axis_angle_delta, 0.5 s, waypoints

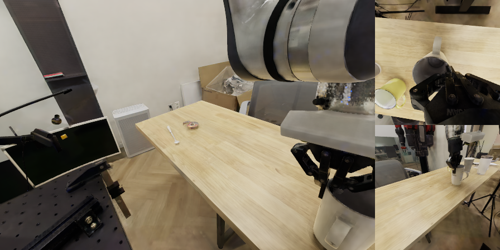R 484 -182 112, -3 -9 -100, -2 100 -9, 6. Camera 179 -175 385, 53 70 -47, 76 -64 -10

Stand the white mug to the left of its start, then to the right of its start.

position: 1.1 -0.1 -1.0; rotation: 0.55 -0.81 -0.22 2.6; gripper: 0.0
